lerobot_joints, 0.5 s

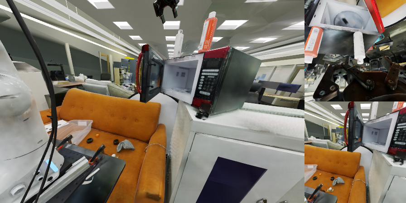R joints -18 -6 -19 -78 -3 115 2, 499 -403 1094, 52 -43 -74, 64 77 1, 85. Camera -125 -471 811, 92 19 -34, 23 -97 8
{"j1.pos": -18.0, "j2.pos": -5.6, "j3.pos": -18.8, "j4.pos": -78.2, "j5.pos": -3.2, "j6.pos": 115.3, "j7.pos": 2.1, "grip.pos": 99}

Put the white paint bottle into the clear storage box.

{"j1.pos": -18.7, "j2.pos": -2.6, "j3.pos": -19.7, "j4.pos": -73.9, "j5.pos": -1.4, "j6.pos": 115.0, "j7.pos": 0.2, "grip.pos": 99}
